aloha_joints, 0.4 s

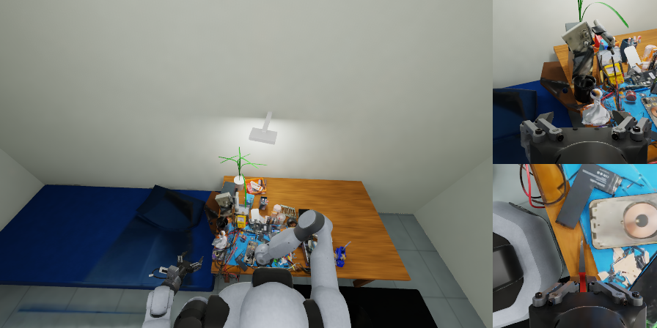R joints 28 82 -114 100 109 -33 18, 300 -46 10, 0 0 -100, 95 -32 0, 9. L joints 121 -70 -71 -137 -27 29 28, 305 325 261, 79 -23 -56, -28 -96 -1, 90. Camera -48 72 1364, 69 -1 -72, 3 -100 3
[2.104, -1.222, -1.237, -2.385, -0.464, 0.498, 0.490, 1.00, 0.483, 1.438, -1.983, 1.743, 1.909, -0.570, 0.306, 0.11]

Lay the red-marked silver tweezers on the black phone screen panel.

[2.104, -1.222, -1.237, -2.385, -0.464, 0.498, 0.490, 1.00, 0.523, 1.424, -1.975, 1.778, 1.927, -0.580, 0.308, 0.00]
